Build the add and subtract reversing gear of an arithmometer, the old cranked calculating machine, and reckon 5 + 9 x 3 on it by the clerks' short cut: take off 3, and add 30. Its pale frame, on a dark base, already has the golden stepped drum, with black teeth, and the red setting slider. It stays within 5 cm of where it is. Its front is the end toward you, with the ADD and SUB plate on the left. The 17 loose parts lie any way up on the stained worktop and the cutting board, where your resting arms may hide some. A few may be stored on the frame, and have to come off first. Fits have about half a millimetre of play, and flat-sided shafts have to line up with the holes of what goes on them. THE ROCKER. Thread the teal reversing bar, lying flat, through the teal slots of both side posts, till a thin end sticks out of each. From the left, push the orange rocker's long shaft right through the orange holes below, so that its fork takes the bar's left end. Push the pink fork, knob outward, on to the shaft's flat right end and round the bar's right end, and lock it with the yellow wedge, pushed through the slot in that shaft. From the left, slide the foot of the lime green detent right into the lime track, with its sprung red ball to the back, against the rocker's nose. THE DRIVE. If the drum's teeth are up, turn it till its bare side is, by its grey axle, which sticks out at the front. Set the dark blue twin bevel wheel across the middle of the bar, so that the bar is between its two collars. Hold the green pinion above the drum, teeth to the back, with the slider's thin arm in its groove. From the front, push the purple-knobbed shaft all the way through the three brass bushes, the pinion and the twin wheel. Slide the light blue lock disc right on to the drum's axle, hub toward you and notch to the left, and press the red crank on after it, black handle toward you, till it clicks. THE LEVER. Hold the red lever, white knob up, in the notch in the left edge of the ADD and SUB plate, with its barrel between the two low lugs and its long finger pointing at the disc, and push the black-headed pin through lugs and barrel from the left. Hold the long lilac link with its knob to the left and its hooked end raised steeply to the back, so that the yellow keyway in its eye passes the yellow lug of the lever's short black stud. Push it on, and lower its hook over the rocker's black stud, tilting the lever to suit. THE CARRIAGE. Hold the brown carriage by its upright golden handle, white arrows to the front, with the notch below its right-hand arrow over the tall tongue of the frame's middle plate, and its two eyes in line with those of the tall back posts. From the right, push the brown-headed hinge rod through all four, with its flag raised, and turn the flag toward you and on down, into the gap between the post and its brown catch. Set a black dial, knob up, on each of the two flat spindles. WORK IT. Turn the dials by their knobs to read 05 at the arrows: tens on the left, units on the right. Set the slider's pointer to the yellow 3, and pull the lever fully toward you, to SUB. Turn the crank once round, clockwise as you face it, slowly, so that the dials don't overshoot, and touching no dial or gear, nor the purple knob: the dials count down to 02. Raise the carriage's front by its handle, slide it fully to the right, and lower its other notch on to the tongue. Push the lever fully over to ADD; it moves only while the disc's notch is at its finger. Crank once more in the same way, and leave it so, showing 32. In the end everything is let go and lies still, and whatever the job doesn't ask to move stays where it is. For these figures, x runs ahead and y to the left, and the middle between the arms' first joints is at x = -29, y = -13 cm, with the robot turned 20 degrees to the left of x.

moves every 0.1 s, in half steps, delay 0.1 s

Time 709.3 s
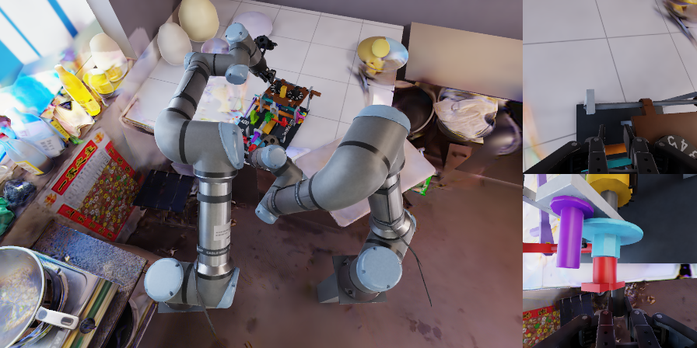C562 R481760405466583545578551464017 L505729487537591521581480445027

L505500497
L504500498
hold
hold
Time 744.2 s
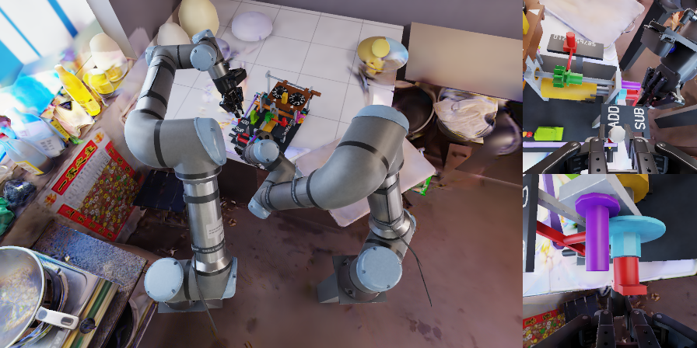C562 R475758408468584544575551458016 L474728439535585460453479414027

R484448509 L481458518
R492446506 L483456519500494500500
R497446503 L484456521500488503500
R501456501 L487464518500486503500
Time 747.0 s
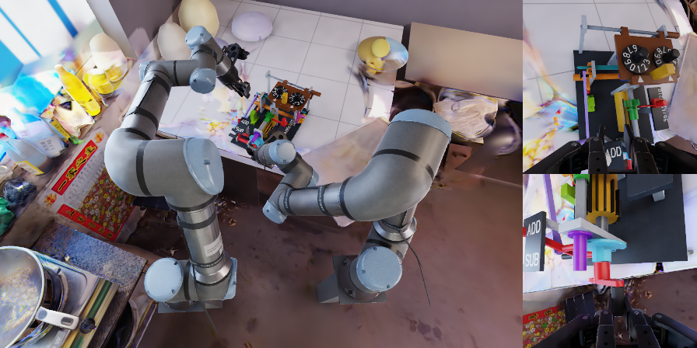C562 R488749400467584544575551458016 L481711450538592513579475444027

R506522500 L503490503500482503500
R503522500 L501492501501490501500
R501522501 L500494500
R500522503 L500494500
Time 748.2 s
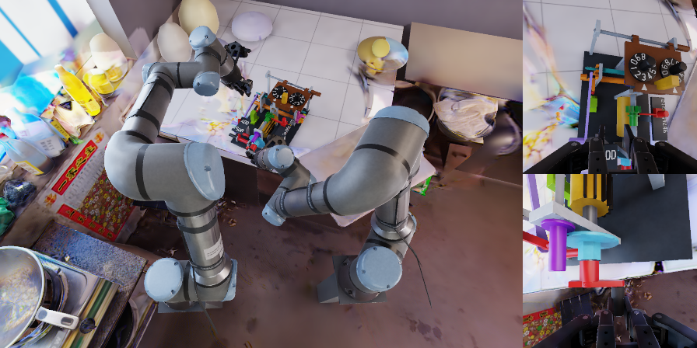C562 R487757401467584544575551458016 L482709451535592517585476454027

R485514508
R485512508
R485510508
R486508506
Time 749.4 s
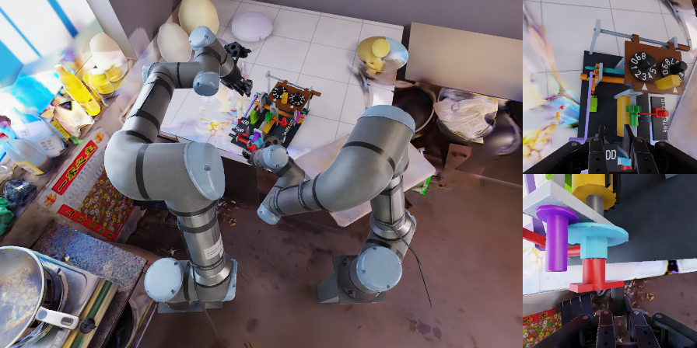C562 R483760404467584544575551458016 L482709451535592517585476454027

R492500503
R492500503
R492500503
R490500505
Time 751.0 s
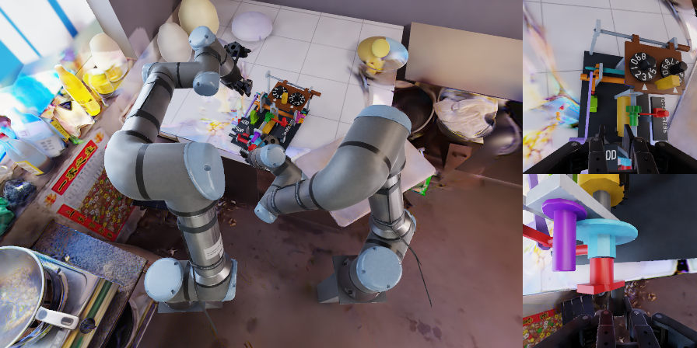C562 R481761405467584544575551458016 L482709451535592517585476454027

R500500500500500500509
hold
hold
hold
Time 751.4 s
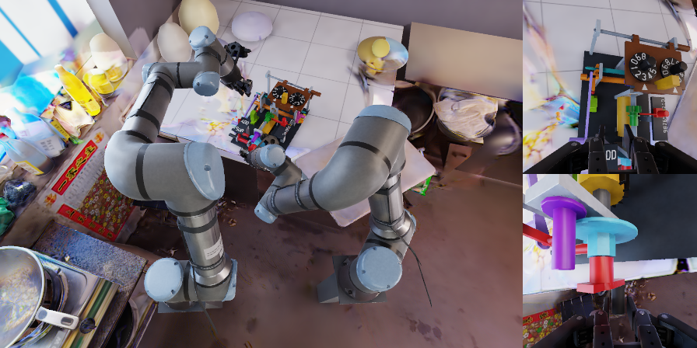C562 R481761405467584544575551458026 L482709451535592517585476454027

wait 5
R504490496
R506480490
R510470485
R513462479
R514460478
R516458476
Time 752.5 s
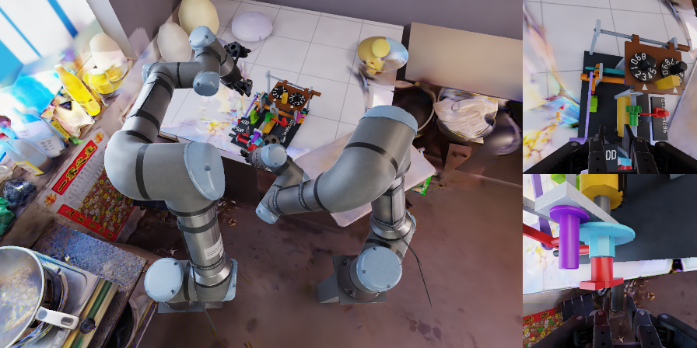C562 R482758403467584544575551458026 L482709451535592517585476454027

R516458476
R516456476
R516456476
R516456476
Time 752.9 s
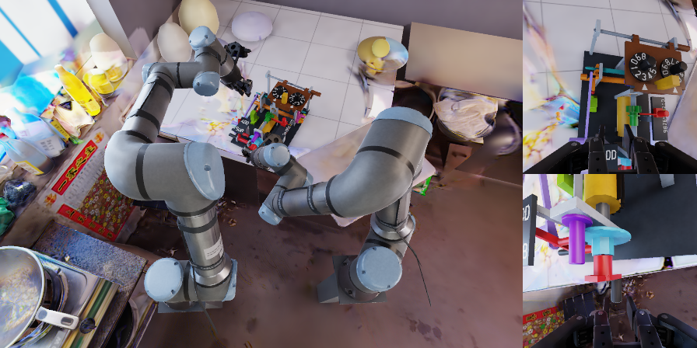C562 R484754401467584544575551458026 L482709451535592517585476454027

R512468481
R506478487
R504488493
R501494496
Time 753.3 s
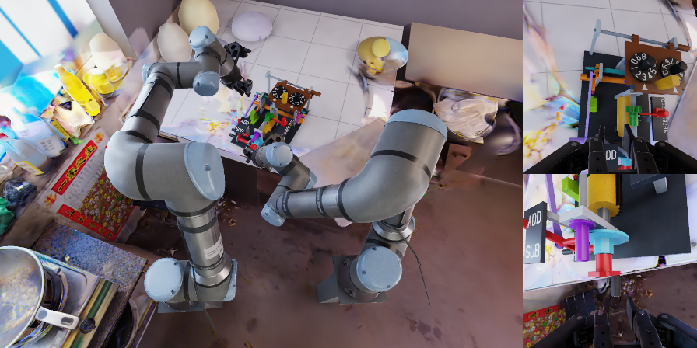C562 R486749399467584544575551458026 L482709451535592517585476454027

R500496497
hold
hold
hold
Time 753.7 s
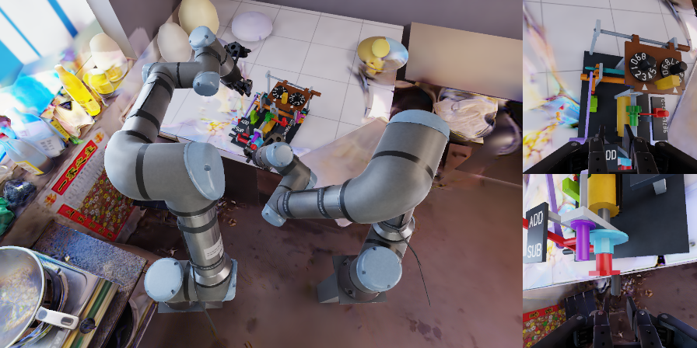C562 R486748398467584544575551458026 L482709451535592517585476454027

hold
hold
hold
hold
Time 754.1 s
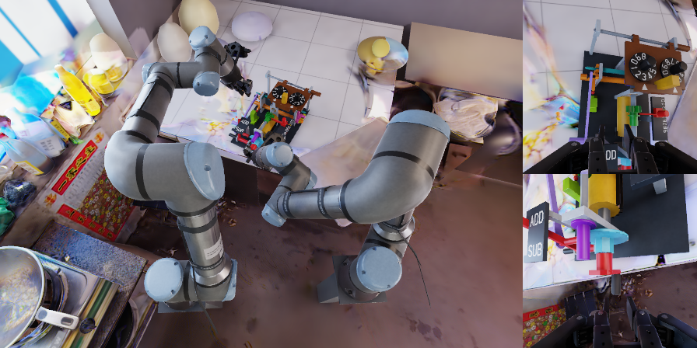C562 R486748398467584544575551458026 L482709451535592517585476454027

hold
hold
hold
hold
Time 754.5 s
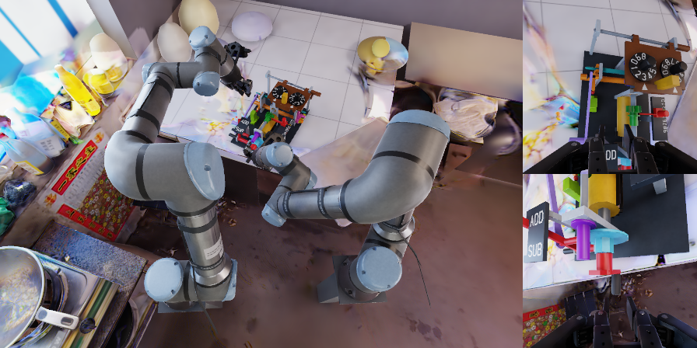C562 R486748398467584544575551458026 L482709451535592517585476454027

hold
hold
hold
hold
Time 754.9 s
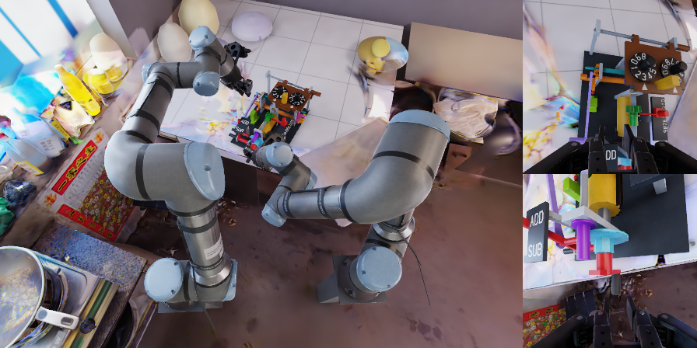C562 R486748398467584544575551458026 L482709451535592517585476454027

done
